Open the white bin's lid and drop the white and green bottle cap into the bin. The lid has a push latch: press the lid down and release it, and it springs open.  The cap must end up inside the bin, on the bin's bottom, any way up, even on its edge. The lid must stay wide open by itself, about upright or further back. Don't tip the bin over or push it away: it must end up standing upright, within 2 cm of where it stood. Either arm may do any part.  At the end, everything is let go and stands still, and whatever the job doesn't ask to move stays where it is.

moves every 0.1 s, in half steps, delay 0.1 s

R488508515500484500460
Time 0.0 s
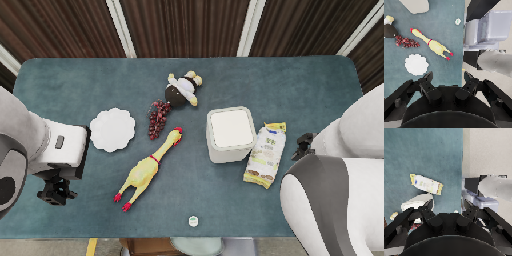C567 R558637278499600497497497400085e555550162 L435638281502600495498495400085e429550167

R477514531500468500460
R465522544500456500460
R461530554498448499460
R459536559496446499460
R462538562496444499460
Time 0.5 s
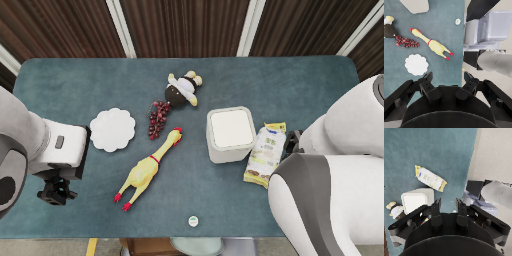C567 R553638283499600500518500402034e557549166 L435638281502600495498495400085e429550167

R464536563494444498473
R466536563494444498488
R468534564496446499500
R468534564496446499500
R468534564497444497500
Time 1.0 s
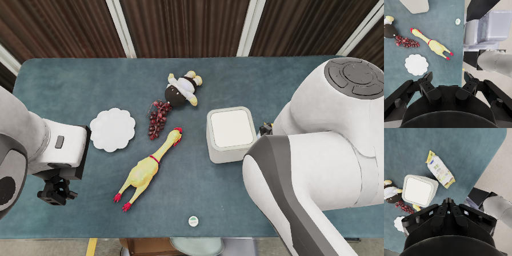C567 R545643293499600500550501413001e558544179 L435638281502600495498495400085e429550167

R468534564497444497499
R468536564497444497499
R470536564499444498499
R471540562499444496499
R471544562499444496499
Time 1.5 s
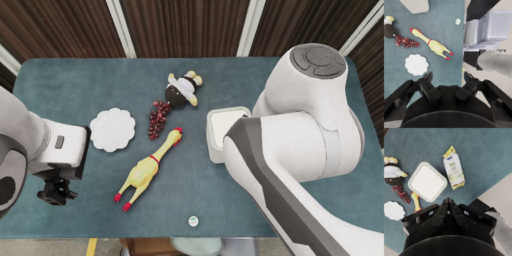C567 R537648303498600500577502436001e557542192 L435638281502600495498495400085e429550167

R472548559499444496499
R474552557497444495499
R478560552497446495499
R481564549499446496499
R490552537499462498499
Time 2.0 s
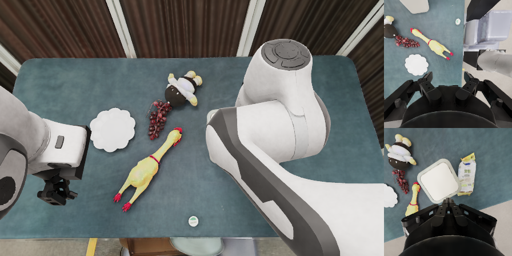C567 R531655311498600501594502466001e555542204 L435638281502600495498495400085e429550167

R495550526499476498499
R499546518499488498499
R500544516499494498499
R499540512
R499538510
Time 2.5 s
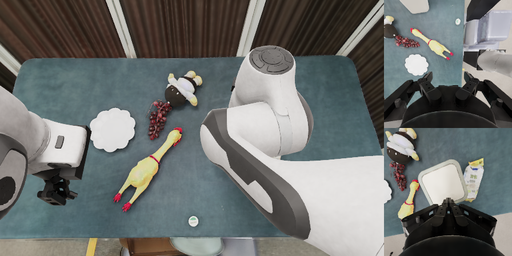C567 R530663314499600501597501477001e553543212 L435638281502600495498495400085e429550167

R500536508
R502532507
R502532507
R503532505
R503534503
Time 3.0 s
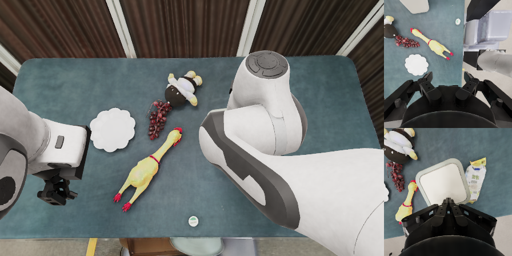C567 R529667315499600500597501477001e552544215 L435638281502600495498495400085e429550167

R503528503
R504524501
R502518501
R502518501
R502518501
R502518501
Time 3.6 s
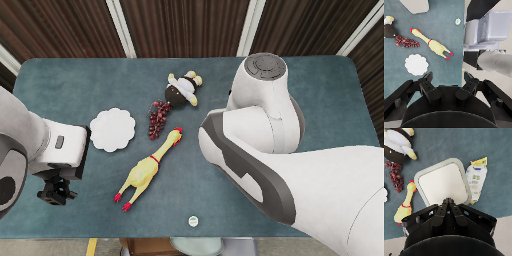C567 R529668315499600500597501477001e552544216 L435638281502600495498495400085e429550167

R502518501
R502518501
R502516501
R502516501
R502516501
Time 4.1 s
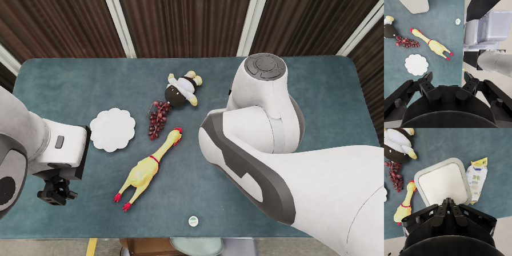C567 R529669315499600500597501478001e552544216 L435638281502600495498495400085e429550167

R502516501
R502516501
R504488495
R505460489
R495430464
R488400439
R476420415501498498540
R467450400501500498540
R465488393501502498540
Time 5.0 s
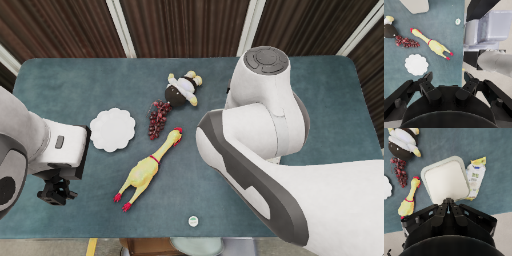C567 R527661311499600500598501480009e553543209 L435638281502600495498495400085e429550167

R464516389501504498540
R464526395501506498530
R464526403502506499518
R464524405502506499506
R463522407504506501500
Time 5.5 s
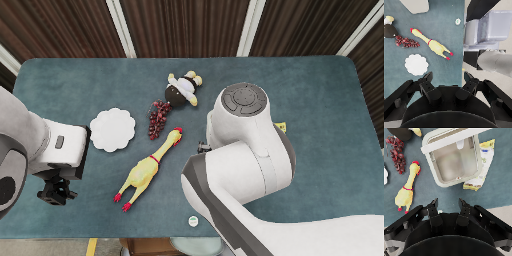C567 R518666295500600498598499481057e554542201 L435638281502600495498495400085e429550167

R463520407504508501500
R461520407503508503500
R461520407503508503500
R461520408503508503500
R462524411503508503500
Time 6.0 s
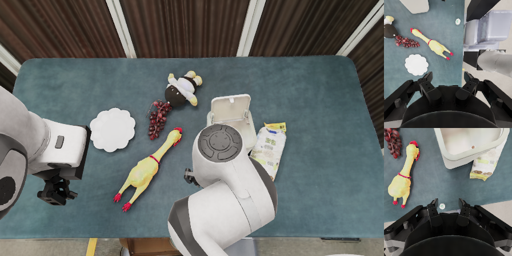C567 R510674280501600498598498482057e554542197 L435638281502600495498495400085e429550167

R465530414503508503500
R468534419503508503500
R474544429503508503500
R480550443503508503500
R485552457502508501500
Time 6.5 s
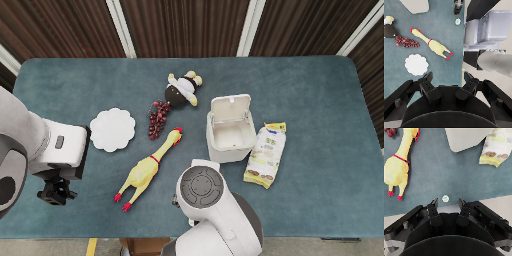C567 R503682266500600500598500482057e553542196 L435638281502600495498495400085e429550167

R487550465500510500500
R488542476498510501500
R490536485496508501500
R492532490498508501500
R494528492498508499500
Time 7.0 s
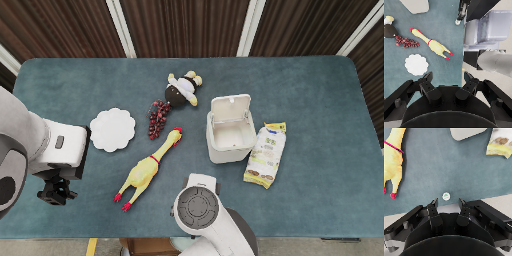C567 R501690262500600501598500482057e549542200 L435638281502600495498495400085e429550167

R494526492498508499500
R496524493498508499500
R497522495498508499500
R497522497500506500500
R499518498500506500500
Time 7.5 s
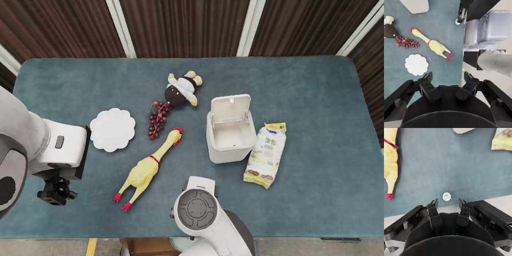C567 R501694261499600500598501481057e546543205 L435638281502600495498495400085e429550167

R499512498501506498500
R501506498499506498500
R500502500501506498500
R499500502501506498500
R499500502501506498500
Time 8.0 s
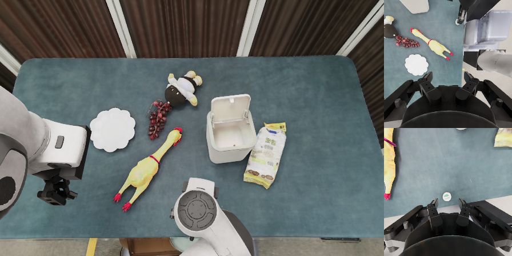C567 R500696260499600500598501481057e545543207 L435638281502600495498495400085e429550167

hold
R503500503
R503500503
hold
hold
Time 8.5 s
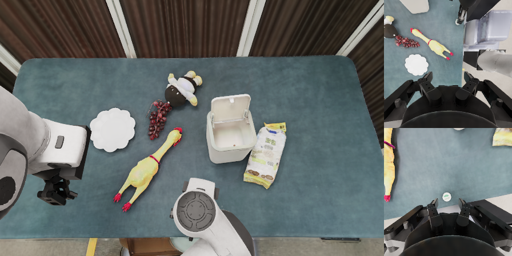C567 R501696260500600500598500478057e544544207 L435638281502600495498495400085e429550167

hold
hold
R494518500
R492534500
R492536500
R491542502
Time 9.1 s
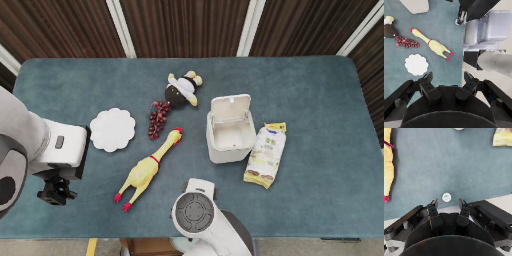C567 R500698260500600501598500479057e544544209 L435638281502600495498495400085e429550167

R493540502
R493536504
R495530505
R496524507
R498522508
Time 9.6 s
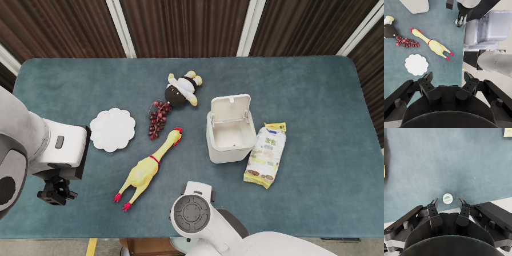C567 R499704259501600500598499479057e540546218 L435638281502600495498495400085e429550167

R498520508
R498522506
R497516503
R495512503
R493506502
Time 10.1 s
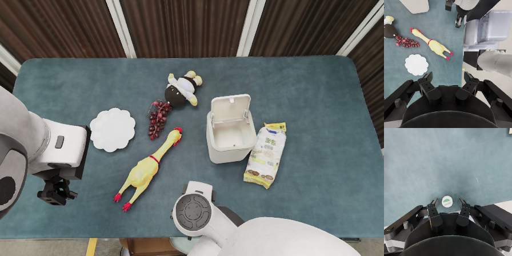C567 R500707260500600499598499478057e538548223 L435638281502600495498495400085e429550167

R493502502
R495500503
R495500503
R498500501
hold
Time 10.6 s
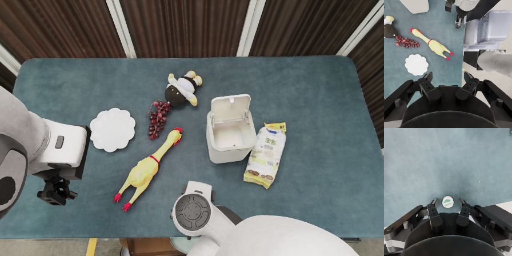C567 R500708260500600500598500478057e538548223 L435638281502600495498495400085e429550167

hold
hold
hold
R500502500500500500460
R500500500500500500460
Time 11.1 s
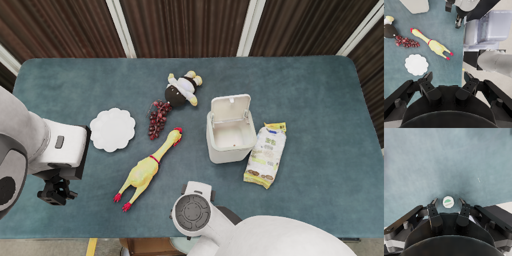C567 R499708260500600500598500478055e537549223 L435638281502600495498495400085e429550167

R500500500500500500460
R500500500500500500461
R500500500500500500473
R500500500500500500472
R500468500500500500472
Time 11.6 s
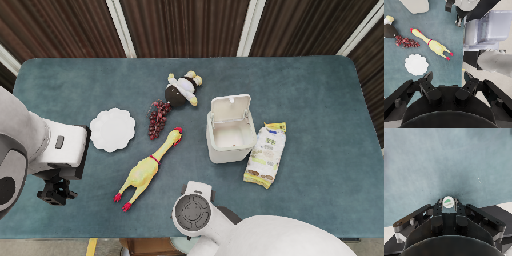C567 R499708260500600500598500478028e538548223 L435638281502600495498495400085e429550167

R500436500
R503390503
R513348512
R529324529
R533358523506496500490
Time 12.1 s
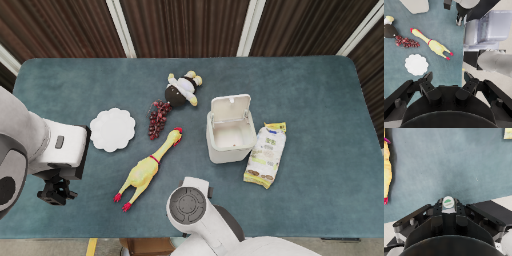C567 R497698261500600497597499477028e542545213 L435638281502600495498495400085e429550167

R540366528506498502490
R555384542
R566388563
R567402574
R563416575
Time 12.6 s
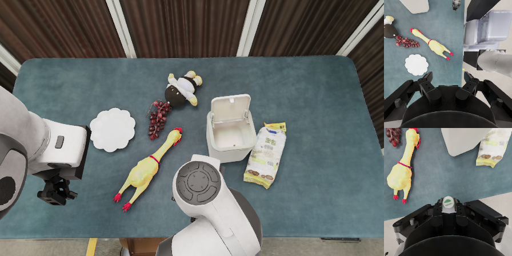C567 R504675271501600501597499477028e553542192 L435638281502600495498495400085e429550167

R558432568
R542452543498494499490
R540458544498492499490
R538462550496492499490
R543460563496492499490
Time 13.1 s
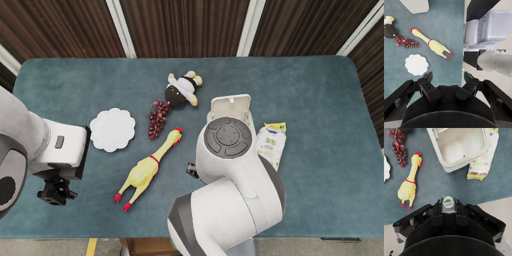C567 R512665285499600501597501476028e555542191 L435638281502600495498495400085e429550167

R536470551496494499490
R536478559496494499490
R534486565494494498490
R536486574494492498490
R529490560494492498490
